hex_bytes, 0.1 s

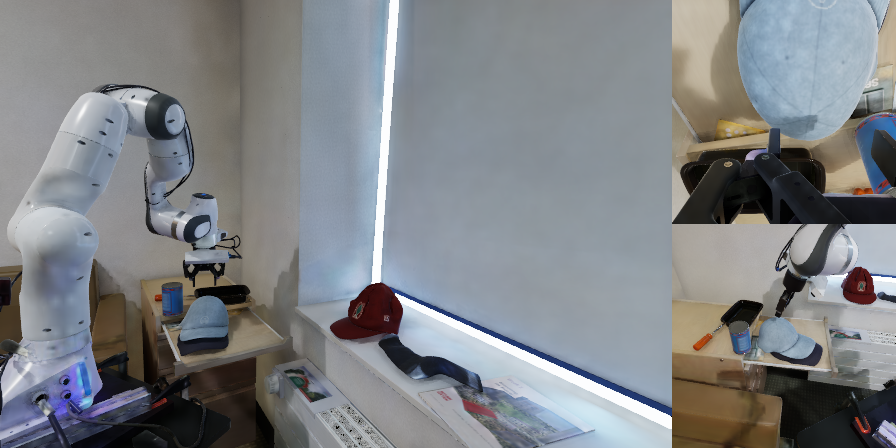R -464 401 1300, -11 95 29, -94 -1 -34, 65. Camera 546, 0 13 99, 100 -3 0

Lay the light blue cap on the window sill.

7FB7FF80380E7FB8053DC
